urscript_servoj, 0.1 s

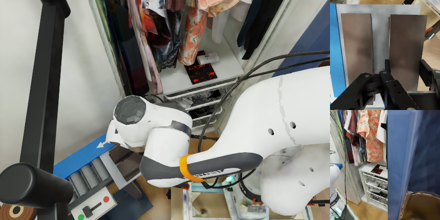R joints 72 -18 9 -152 1 134 -47, 396 -67 216, -1 -1 -100, -61 79 0, 45. Camera 322 146 968, 1 -45 -89, -100 -2 0
servoj([1.2510, -0.3078, 0.1615, -2.6530, 0.0095, 2.3445, -0.8198])
rq_move(125)

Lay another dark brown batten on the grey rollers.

servoj([1.2583, -0.3201, 0.1524, -2.6621, 0.0221, 2.3471, -0.8338])
rq_move(240)
